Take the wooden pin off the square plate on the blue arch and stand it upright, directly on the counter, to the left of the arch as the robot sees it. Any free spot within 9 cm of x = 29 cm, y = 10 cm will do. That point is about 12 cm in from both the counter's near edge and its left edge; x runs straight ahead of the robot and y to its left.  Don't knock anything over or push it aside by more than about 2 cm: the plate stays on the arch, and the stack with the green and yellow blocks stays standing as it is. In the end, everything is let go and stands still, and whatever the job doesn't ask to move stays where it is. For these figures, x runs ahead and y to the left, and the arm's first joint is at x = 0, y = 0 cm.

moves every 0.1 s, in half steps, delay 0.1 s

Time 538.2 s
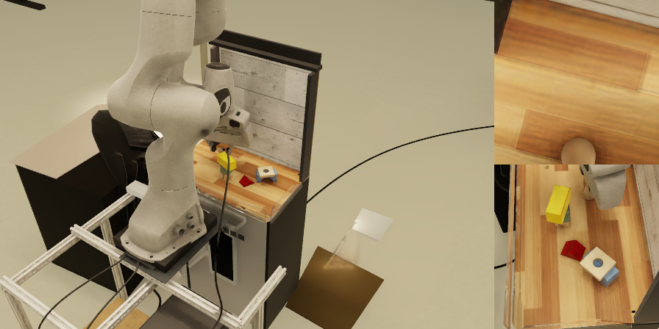C536 R484705548499600501594501466045e472553513

R501454501500500500525
R501428501
R500412500
R497404497
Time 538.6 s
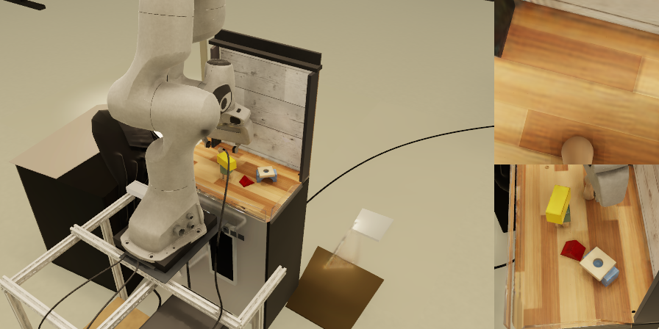C536 R484702548499600500594501466078e471550509

R494416494
R490432493
R489458494
R489478494
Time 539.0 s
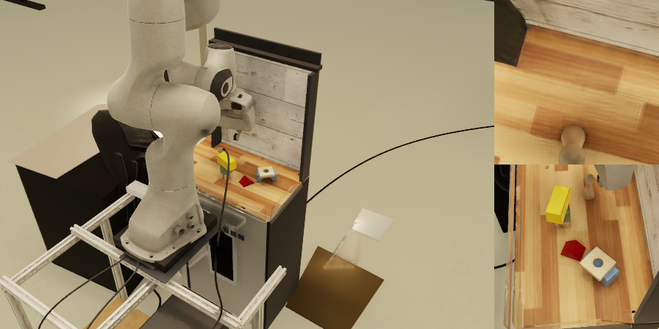C536 R485691548499600500594501466078e466544496

R489490497
R490496498
R492496500
R493496501
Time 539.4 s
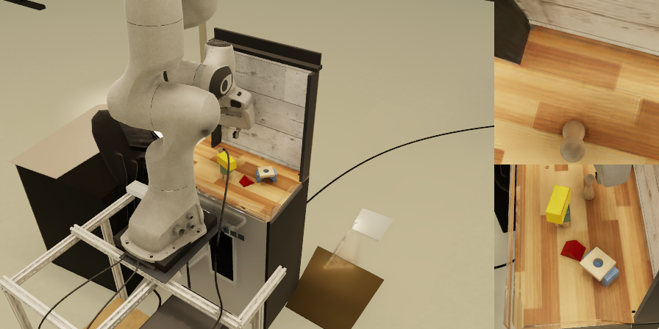C536 R485689548500600501594501466078e465543493

R493496501
R496496501
R497496500
R500496500
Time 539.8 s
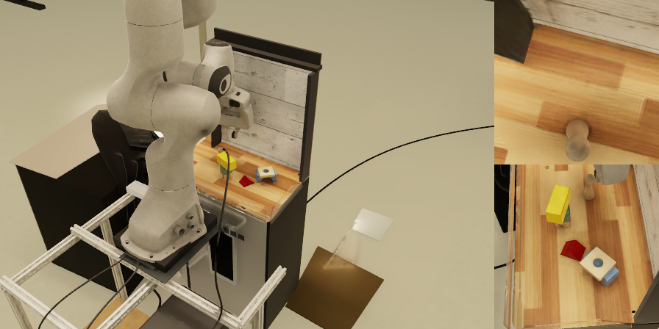C536 R484689548499600500594501466078e465543493

hold
hold
hold
hold
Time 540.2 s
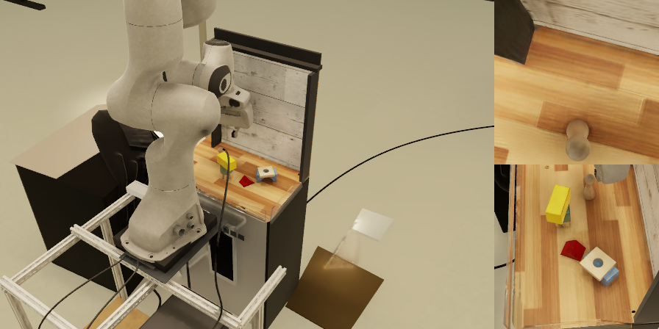C536 R484689548500600501594501466078e465542493

hold
hold
hold
hold
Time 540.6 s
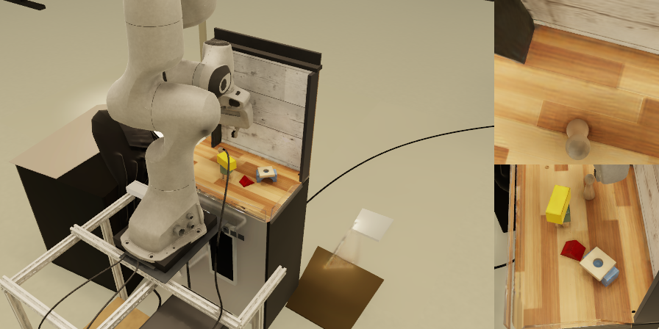C536 R484689548500600501594501466078e465542492

hold
hold
hold
hold
